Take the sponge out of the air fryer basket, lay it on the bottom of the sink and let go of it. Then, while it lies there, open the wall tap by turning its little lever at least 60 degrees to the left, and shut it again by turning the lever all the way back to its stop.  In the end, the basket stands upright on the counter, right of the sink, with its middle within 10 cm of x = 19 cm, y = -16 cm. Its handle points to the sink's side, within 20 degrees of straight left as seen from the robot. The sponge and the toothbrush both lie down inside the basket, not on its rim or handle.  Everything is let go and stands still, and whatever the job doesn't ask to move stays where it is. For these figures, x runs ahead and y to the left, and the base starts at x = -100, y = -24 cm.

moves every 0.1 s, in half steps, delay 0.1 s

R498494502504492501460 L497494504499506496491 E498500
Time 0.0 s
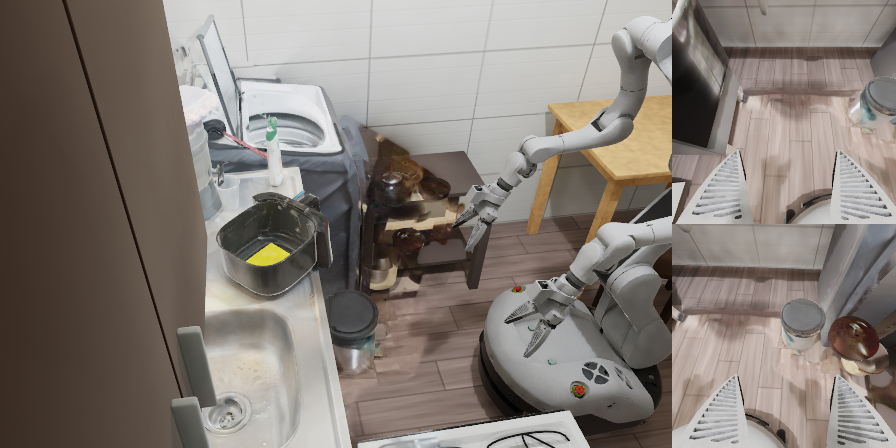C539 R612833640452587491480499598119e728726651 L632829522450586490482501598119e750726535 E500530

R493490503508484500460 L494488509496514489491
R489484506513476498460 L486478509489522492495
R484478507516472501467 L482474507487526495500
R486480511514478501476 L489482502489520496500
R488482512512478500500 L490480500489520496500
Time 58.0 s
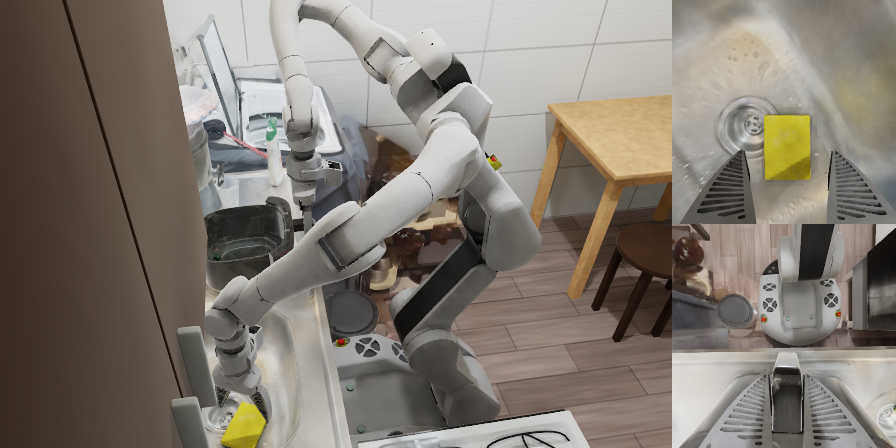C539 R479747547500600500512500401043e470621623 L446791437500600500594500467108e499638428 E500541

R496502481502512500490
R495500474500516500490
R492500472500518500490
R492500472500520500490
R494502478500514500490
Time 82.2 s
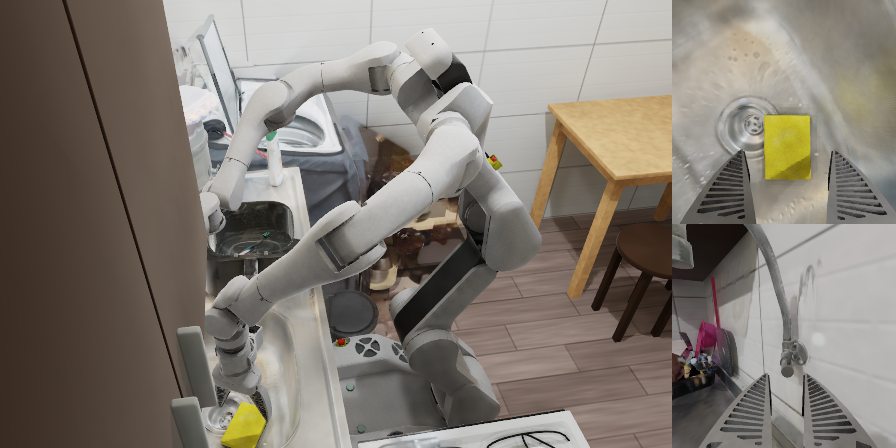C539 R377713444446512416416503554043e463675585 L446791437500600500594500467108e499638428 E500541

R509486526e494482527
R501494506
hold
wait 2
R497496504502498502500e497496504
R494488511507494507500e495482513
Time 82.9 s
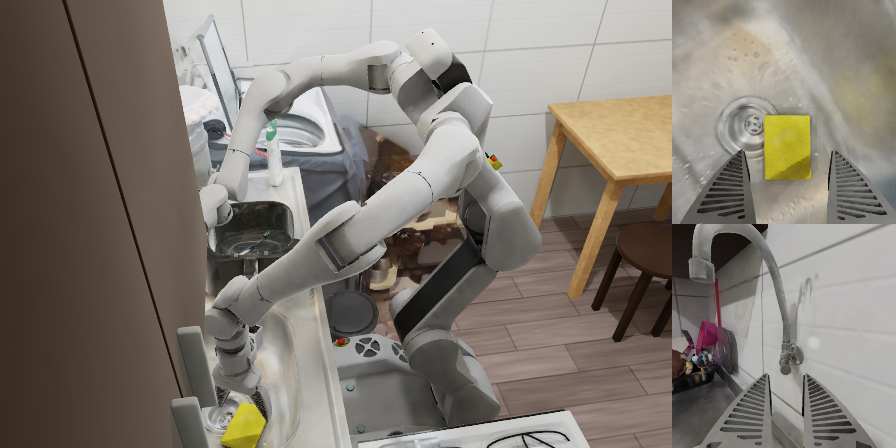C539 R379711449446511417416500555043e461670592 L446791437500600500594500467108e499638428 E500541

R486476526516488513500e490460529
R479464543525482517500e487438542
R470452565531482519500e491420555
R462444594537482520500e496406567
R458440624543484519500e507396577
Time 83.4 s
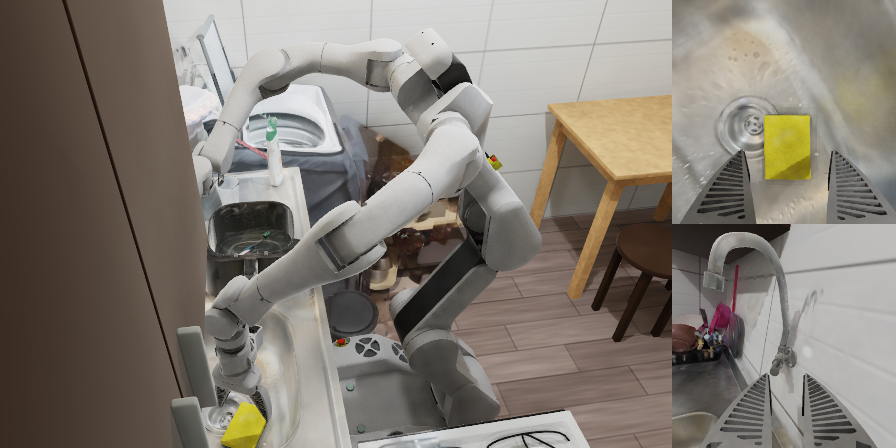C539 R377704458456521413411480540043e460657601 L446791437500600500594500467108e499638428 E500541

R451432655546488516500e519390584
R456424683547494512500e537390589
R463414707545500509500e552398595
R480408725542504503500e566410595
R499404733535510497500e577426592
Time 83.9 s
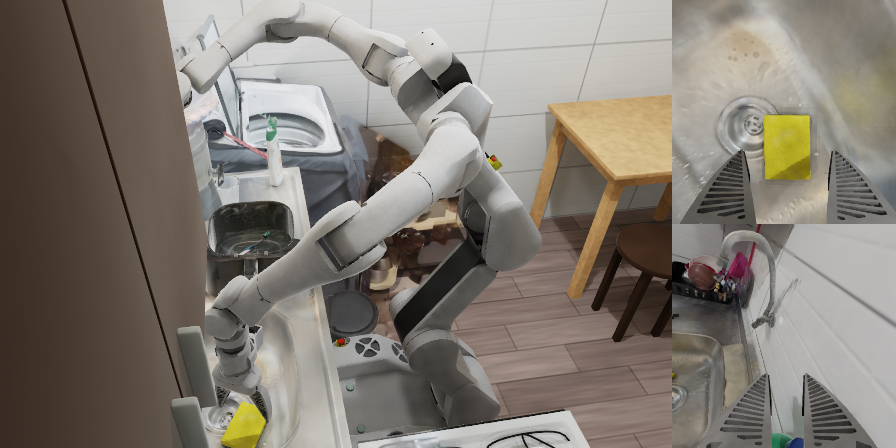C539 R370690502461553424410459518043e468633622 L446791437500600500594500467108e499638428 E500541

R520402727528514492500e584444587
R542404711521516488500e586462579
R559412690513518486500e585480573
R573420660507518485500e579498563
R579428629501516486500e571510552
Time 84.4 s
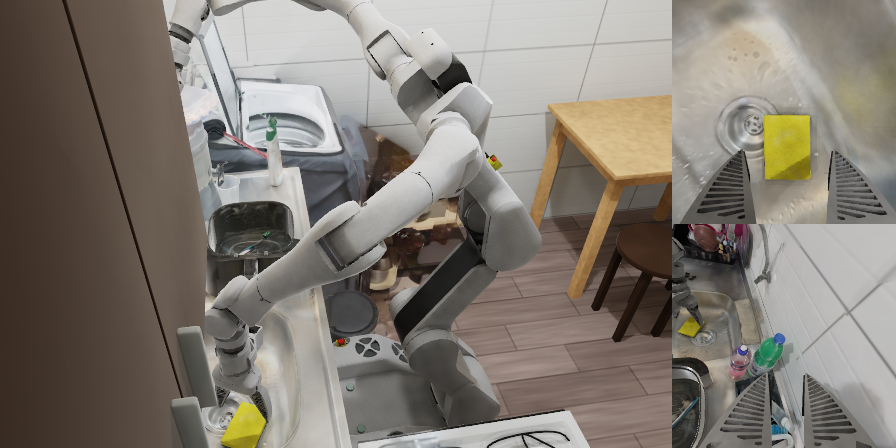C539 R380671555461572443408466519043e487622642 L446791437500600500594500467108e499638428 E500541

R579442600495514485500e561518541
R573450572492510488500e548522533
R561462551492508490500e536522524
R546472532493506492500e523518515
R527484516497504495500e513510507
